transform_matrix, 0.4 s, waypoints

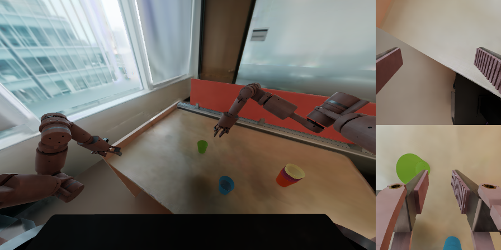R 583 -202 188, 20 18 -96, -5 -98 -19, 29. L 439 436 161, 29 -2 -96, 1 -100 2, 81. Base. Camera 56 2 675, 80 0 -61, 0 -100 0
right matrix: 0.978 -0.053 0.200 0.583 -0.090 -0.980 0.179 -0.202 0.187 -0.193 -0.963 0.188; gripper: 0.029
left matrix: 0.956 0.007 0.294 0.439 0.013 -1.000 -0.018 0.436 0.294 0.021 -0.956 0.161; gripper: 0.081
base: 0.000 0.000 0.000

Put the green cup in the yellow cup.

right matrix: 0.977 -0.024 0.212 0.583 -0.053 -0.990 0.134 -0.155 0.206 -0.142 -0.968 0.134; gripper: 0.030
left matrix: 0.956 0.008 0.295 0.439 0.014 -1.000 -0.017 0.436 0.294 0.021 -0.955 0.161
base: 0.000 0.000 0.001
